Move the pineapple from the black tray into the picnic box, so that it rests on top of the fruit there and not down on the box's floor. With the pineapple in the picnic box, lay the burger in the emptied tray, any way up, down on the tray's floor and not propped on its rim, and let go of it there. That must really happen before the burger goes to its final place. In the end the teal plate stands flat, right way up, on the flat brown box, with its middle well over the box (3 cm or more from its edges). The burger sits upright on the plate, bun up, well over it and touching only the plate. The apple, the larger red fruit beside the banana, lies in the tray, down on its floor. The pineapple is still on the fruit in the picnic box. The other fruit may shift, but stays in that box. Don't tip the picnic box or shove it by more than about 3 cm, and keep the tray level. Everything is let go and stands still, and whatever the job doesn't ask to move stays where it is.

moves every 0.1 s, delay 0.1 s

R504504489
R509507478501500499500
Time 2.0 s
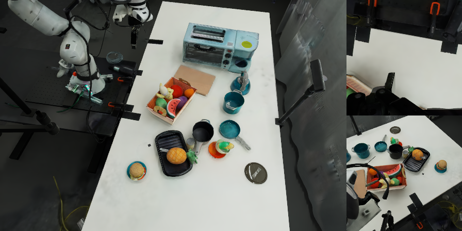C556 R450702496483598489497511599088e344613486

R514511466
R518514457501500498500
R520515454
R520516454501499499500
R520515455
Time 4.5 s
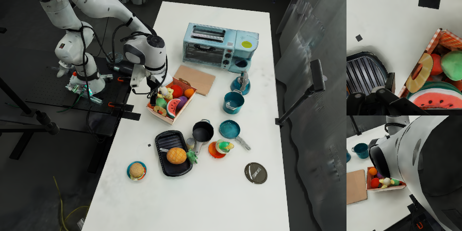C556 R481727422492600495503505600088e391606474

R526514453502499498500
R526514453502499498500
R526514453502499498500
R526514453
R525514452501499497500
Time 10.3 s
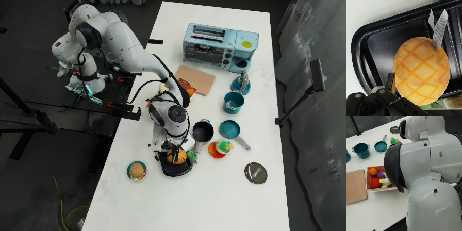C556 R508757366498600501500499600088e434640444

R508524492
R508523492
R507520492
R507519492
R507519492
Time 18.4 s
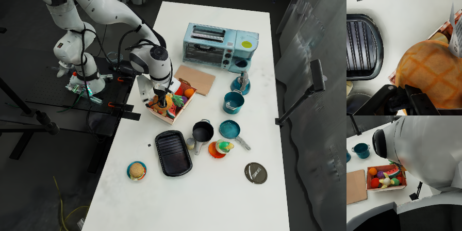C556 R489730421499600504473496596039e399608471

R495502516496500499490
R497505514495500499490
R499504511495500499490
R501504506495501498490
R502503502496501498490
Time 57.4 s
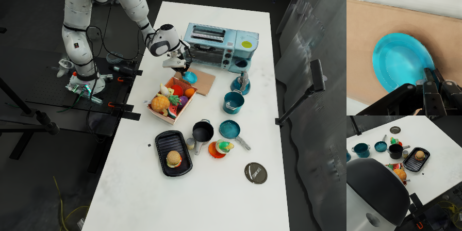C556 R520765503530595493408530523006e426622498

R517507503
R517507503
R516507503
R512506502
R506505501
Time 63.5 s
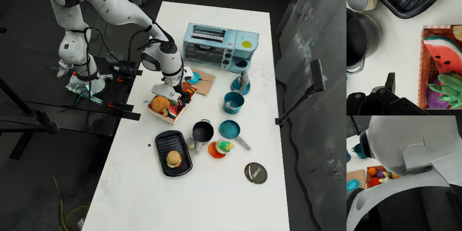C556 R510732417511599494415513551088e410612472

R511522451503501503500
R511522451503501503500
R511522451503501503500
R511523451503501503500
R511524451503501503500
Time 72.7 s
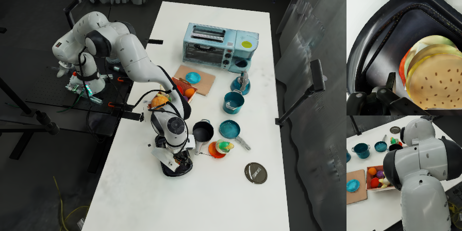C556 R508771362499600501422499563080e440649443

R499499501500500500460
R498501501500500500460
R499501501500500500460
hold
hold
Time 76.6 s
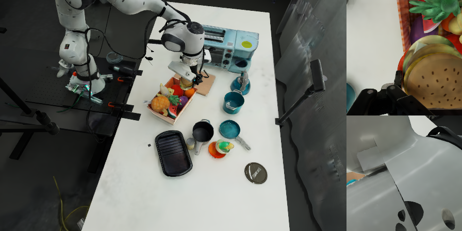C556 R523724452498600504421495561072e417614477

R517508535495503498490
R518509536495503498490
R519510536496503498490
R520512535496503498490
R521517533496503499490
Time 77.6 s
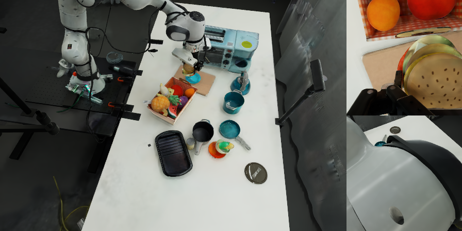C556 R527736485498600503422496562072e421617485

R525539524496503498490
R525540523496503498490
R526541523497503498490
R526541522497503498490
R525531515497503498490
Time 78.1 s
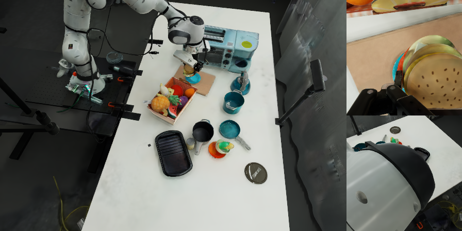C556 R529749496497600503422496562072e428621488

R525528513497503498490
R525525510497503498490
R525524509497503498490
R524522508497503498490
R523521505497503498490
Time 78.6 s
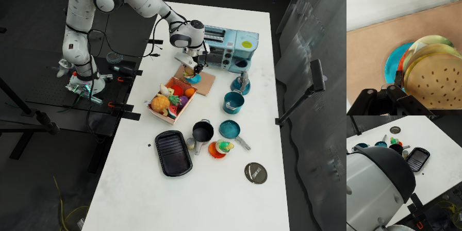C556 R530757500497600502422496563072e433626490

R522519503498502498490
R521518501498502497490
R520514501498502497490
R520514500498502497490
R519514500498502498490
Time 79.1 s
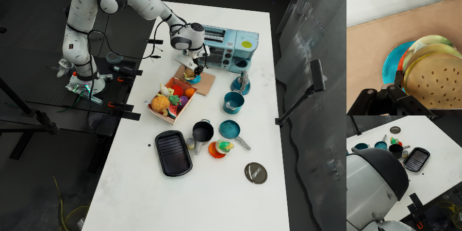C556 R531761501497600502422497563072e435628491

R519515500498502498490
R519514500498502498490
R520512501498502498490
R520510501498502498490
R520508501498502497490
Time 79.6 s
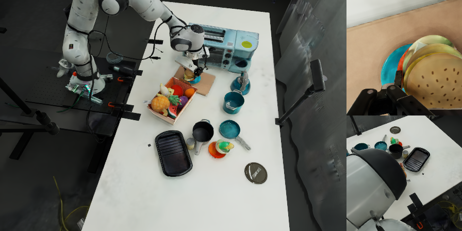C556 R530764501497600502422496562072e436629491

R520507500498503497490
R519507500498503498490
R517506500498502498490
R514505500
R509502500
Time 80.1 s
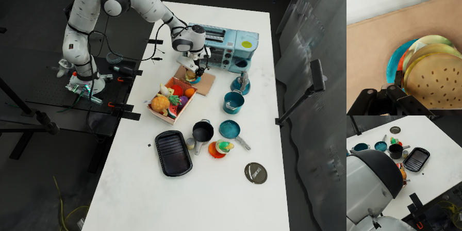C556 R534765501498600500423499564072e438631492

R504500499
R500498499
R498498499
R497498499
R497498500
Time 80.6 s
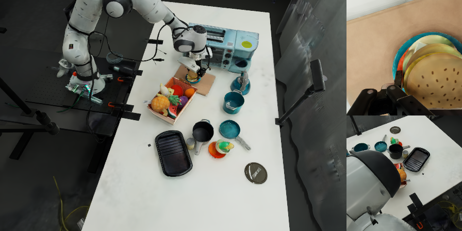C556 R536766501499600500423500564072e439632492

R497498500
R497498500
R497498500
R497498500
R497498500
R497498500
R497498500
R497498500
R497498500
R497498500
R497498500
R498498500
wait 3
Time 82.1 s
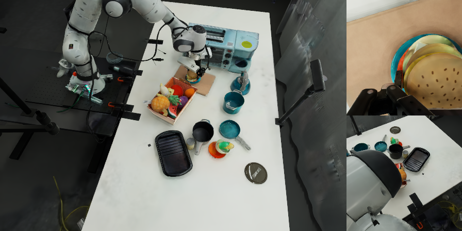C556 R535766501499600500423499564072e439632492

R501500500500500500517
R501501500500500500517
R501501500500500500517
R501501500500500500512
hold
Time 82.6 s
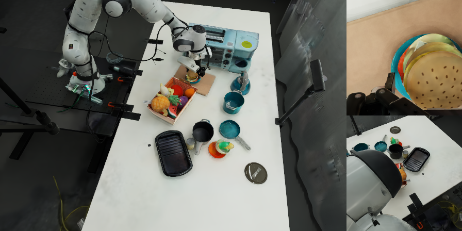C556 R535765501499600500423500564088e439631492

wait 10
R501492500
R501483500
R497467496
R493454491
R483448480500504502500
R473449471499509504500
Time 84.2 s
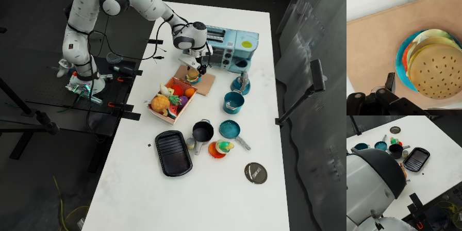C556 R536759501501600500423500564088e436629491

R465457465499511505500
R461465463498512505500
R468478474499508504500
R469483475499508503500
R468484474499508503500
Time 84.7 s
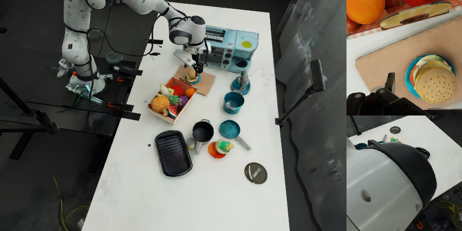C556 R528744488497600499432499573088e426620486

R465484470498510504500
R463483466498511504500
R463484465499511504500
R463486467499511504500
R471489477499508503500
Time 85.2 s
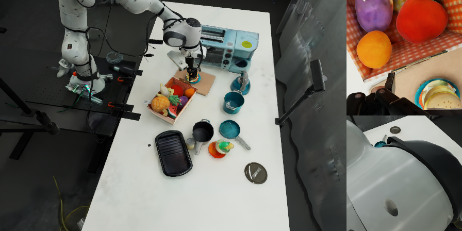C556 R520741476494600498441498581088e420616484

R474492480499508503500
R476494484499508503500
R477496484499508503500
R480496485499507503500
R482498488500505502500
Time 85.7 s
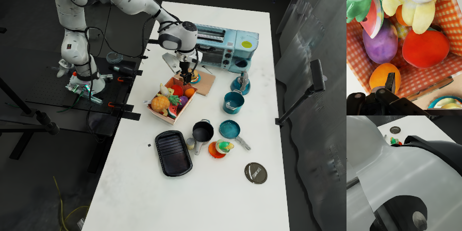C556 R513740468491600497449498586088e416614482

R485499492500503501500
R487500494
R489501495
R490502495
R491502494
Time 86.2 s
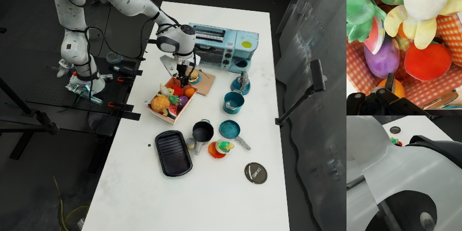C556 R509742465489599497452497588088e416614481

R493501494
R495499495
R496497497
R497496498
R497496498
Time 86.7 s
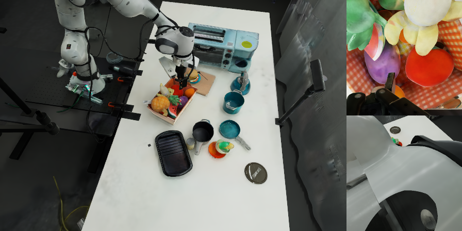C556 R508743464489599497453497588088e416614481

R497496499
R497497499
R498498500
hold
hold
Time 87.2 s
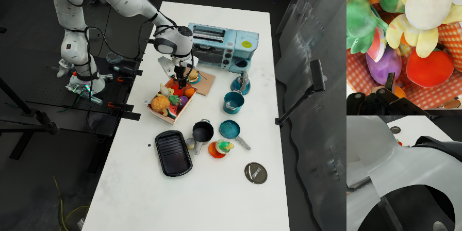C556 R507742463490599497453498588088e414613480

hold
hold
hold
hold
hold
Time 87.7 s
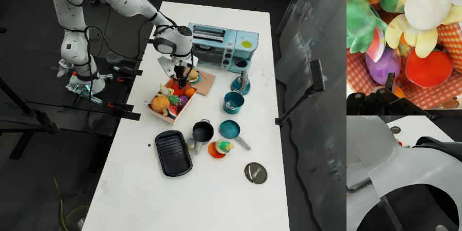C556 R507742463490599497452498588088e414613480

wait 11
R503508501500501501500
R505514502
R507521503
R508526503
R508530503
R507532503
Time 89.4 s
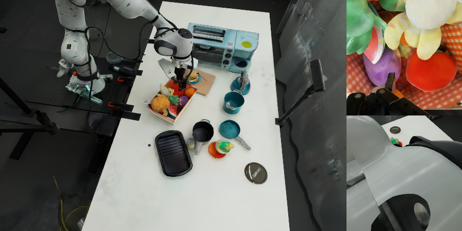C556 R508747463490599496452498588088e417614481

R506530504
R505527506
R503522511
R500517515
R499513517
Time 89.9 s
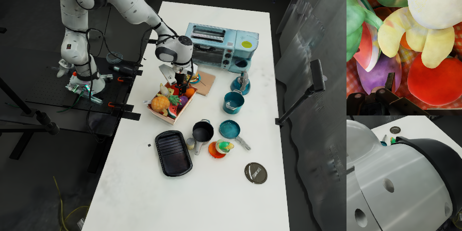C556 R508757464489599495451499587088e423618481

R498509516502503500500
R498509512502503500500
R499510508502504499500
R499512506501504499500
R500513504501504500500
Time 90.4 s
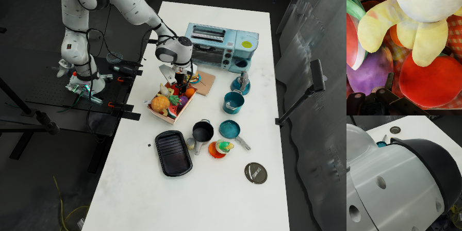C556 R508760466489599496450498587088e424619482

R500514503501503500500
R501511503501503500500
R501508503502504500500
R501506503502504500500
R501505503502503500500
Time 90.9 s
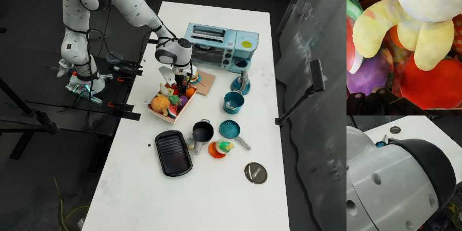C556 R508762466490599495451499587088e426620482

R501505503502503500500
R501505503502503500500
R501505503
R501504503
R501503502
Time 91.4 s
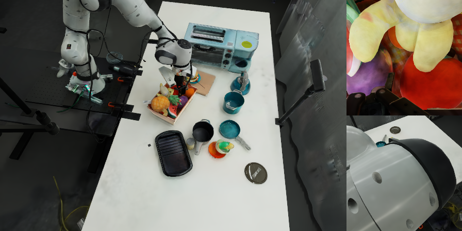C556 R508763466490599497452498588088e426620482

R501503502
R501502502
R501502501
hold
R500500500499500501460
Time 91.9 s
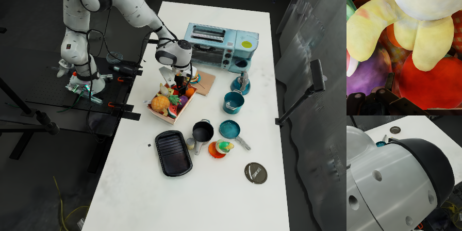C556 R508764467490599498453497588088e427620482

R500499499499501500460
R499499499499500500460
R498500498499500501460
R498500498499500501460
R498500498499500501460
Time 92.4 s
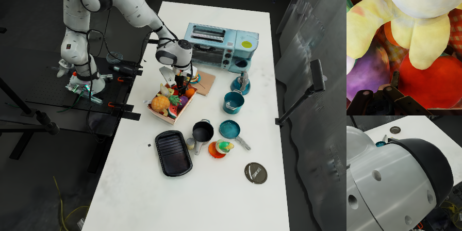C556 R508763467490599498453497588078e427620482

R498500498
R498500498
R498500498
R498500498
R499486499
R501471499
R502457500
R505444501
R504429502
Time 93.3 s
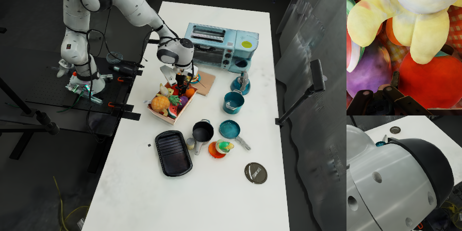C556 R509761467487599497453497588078e426620482

R501419502
R497413494
R495411485
R493421472
R493432463
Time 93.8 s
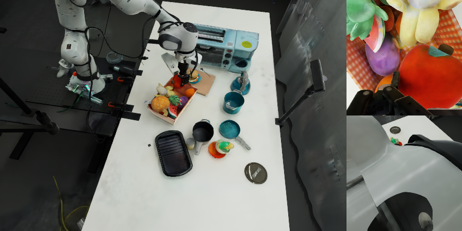C556 R511737465487599496454498589078e415614481

R493447457501497498490
R494458455502496498490
R495469468502496498490
R495473468502496498490
R496474467501495499490
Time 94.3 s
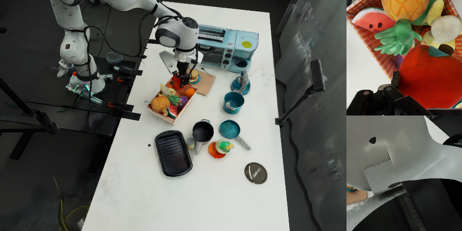C556 R510723449488599496455498590078e409611478

R496476462501495499490
R496478456501495499490
R497484454501495498490
R498491453501495499490
R500498454501495499490
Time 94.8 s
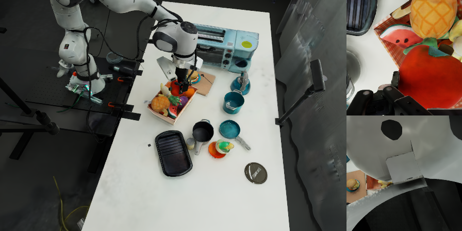C556 R508719434488599496454498589078e409611475

R502504455502496499490
R504508456502496499490
R506511457502496498490
R508514459502496497490
R509515460502496496490
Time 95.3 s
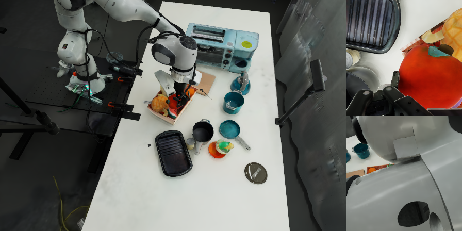C556 R506723417486599495453498588078e415614471

R509516460503496496490
R508516460503496496490
R509515459503496496490
R509515458502497496490
R509515458502497495490
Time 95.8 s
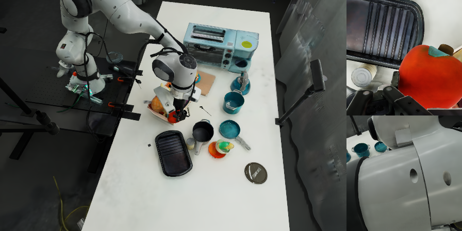C556 R505732402485599495452497588078e422619466

R510515458502497495490
R509515458502496495490
R509515457502496496490
R510516457502496496490
R511516456502497495490
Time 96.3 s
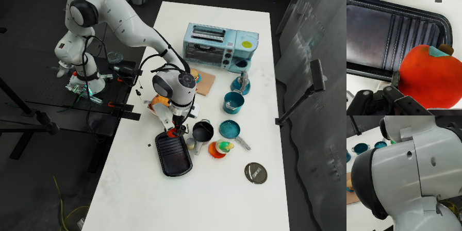C556 R505741387485599495451497587078e429626459

R511516456502497495490
R511517456502497495490
R511518458502496495490
R512519461502496494490
R513512472502496494490
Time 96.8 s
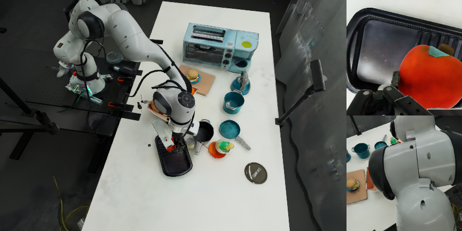C556 R504752371484599495450496587078e435636451

R513513477502497494490
R514512482502497494490
R514511484501497494490
R513507486501497494490
R512506489502498494490
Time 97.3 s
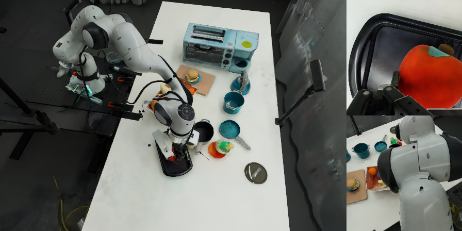C556 R504760365484599495450496586078e438643446

R511504492502498494490
R511502494502498494490
R511500494502497494490
R511500495502497494490
R511500495502497494490
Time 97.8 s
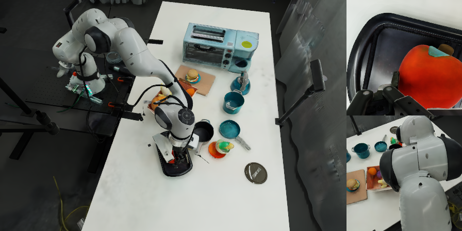C556 R504764364484599495450496586078e439646445

R511500495501498494490
R511498495501498494490
R510496495501498494490
R510496495502498494490
R510496495502498494490
R510496495502498494490
R510495495502498494490
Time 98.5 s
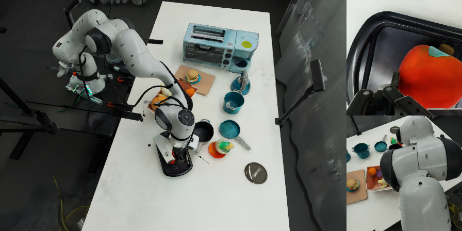C556 R505766364485599495449496586078e440647444

R509496495501498495490
R506496497501499497490
R503496499
R502497500
R500498501
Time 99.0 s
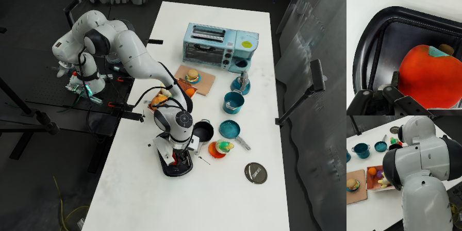C556 R507765362490599497448498585078e439647443

R499499502
R498499502
R498499502
R498499502
R498499501
R498499501
R498499502
R498499501
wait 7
R499499500499500500514
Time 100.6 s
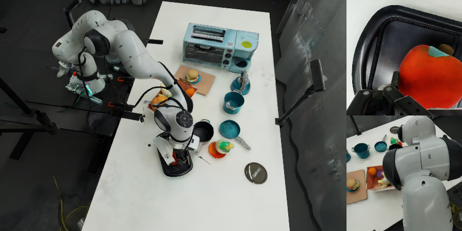C556 R507765363490599497448497585078e439647443

R499499500499500500511
R500499500499500500511
R500499500499500500507
hold
hold
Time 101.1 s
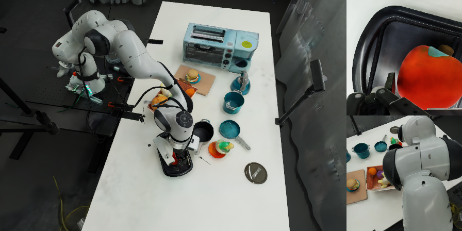C556 R507765363489599497448497585088e439647443

hold
hold
hold
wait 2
R500485501
R501469502
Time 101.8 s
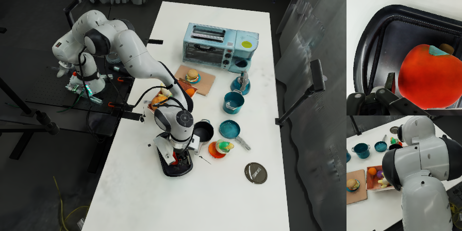C556 R508764363490599496448498585088e439646444

R503453503
R502442505
R501442506
R501446506
R499466504
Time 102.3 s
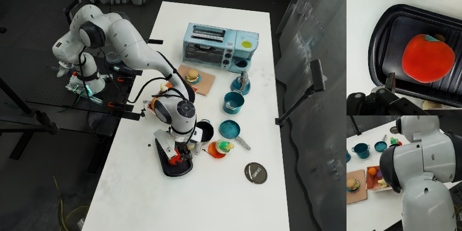C556 R510747363492600496447499585088e436640446

R499483501501501503500
R498497499501501503500
R498503498500501503500
R499504498500501503500
R499504497500501503500
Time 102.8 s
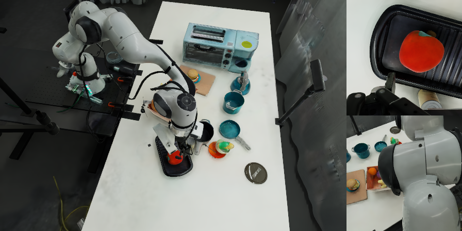C556 R510740364492600497447498585088e434637447

R501503498
R503503497
R504503496
R504502497
R502501498
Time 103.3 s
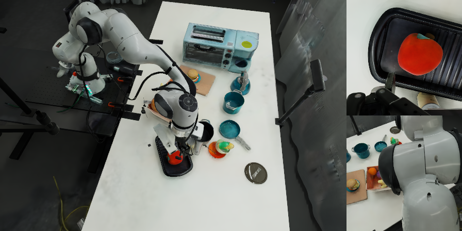C556 R509741364489599497448497585088e434638447

R501500499
hold
hold
hold
hold
